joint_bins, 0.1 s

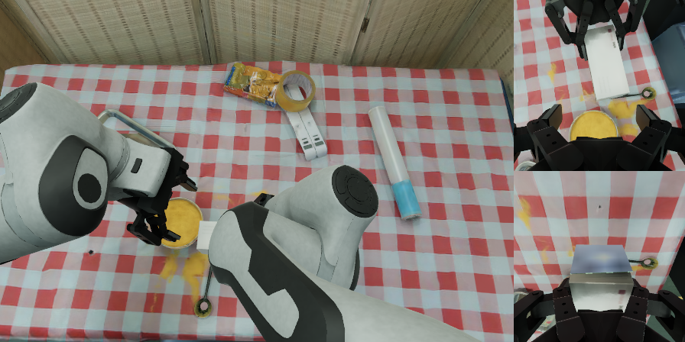R joints 23 -5 5 -151 49 149 32, 384 -5 149, 0 43 -91, -100 2 1, 52. L joints -15 -12 7 -143 -29 126 68, 415 108 225, -10 -40 -91, -97 23 1, 85. Camera 236 -36 864, 38 2 -93, 2 -100 -1

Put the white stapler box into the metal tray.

129 128 130 128 131 134 141 36 127 129 128 128 127 130 128 255
